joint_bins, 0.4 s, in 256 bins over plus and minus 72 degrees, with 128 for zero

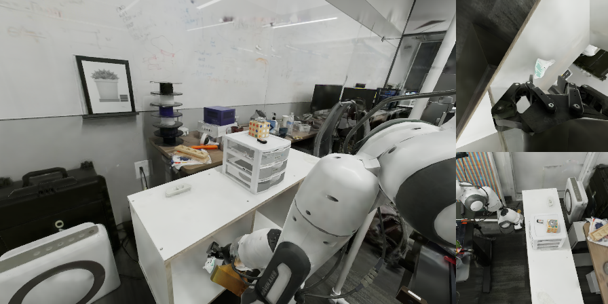R joints 32 94 -7 -79 26 209 61, 638 225 61, 62 6 -78, 61 58 54, 61. Camera 267 523 687, 70 -60 -38, -63 -77 6

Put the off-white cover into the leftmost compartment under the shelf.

105 96 144 87 105 115 131 174
